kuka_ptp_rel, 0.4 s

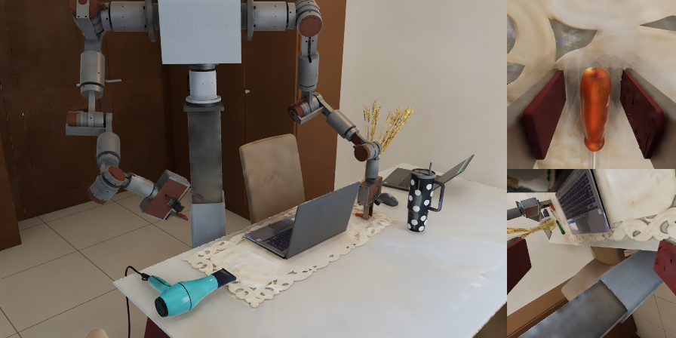R joints 128 -91 -102 -33 57 96 -11, 364 -49 237, -41 72 -56, 1 -61 -79, 84. L joints -63 -84 59 -79 -22 60 -11, 54 681 23, 0 -1 -100, 74 -67 1, 35. Torso joints 364. Base. Camera 1776 13 882, -93 10 -34, 10 99 0

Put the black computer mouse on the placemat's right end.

R: GRIP(84.0)
L: PTP_REL {A1 1.42, A2 -0.16, A3 -0.40, A4 -5.10, A5 -0.02, A6 3.33, A7 -0.42}
L: GRIP(75.3)
